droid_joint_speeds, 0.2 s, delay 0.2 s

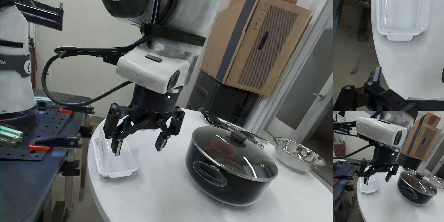R joints -13 6 -21 -151 15 151 28, 341 -224 124, -1 13 -99, 97 25 2, 82. Camera 274 -510 335, 31 88 -35, 94 -22 27

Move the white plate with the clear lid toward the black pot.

[0.04, 0.01, -0.04, 0.00, 0.00, 0.01, 0.01, 0.00]
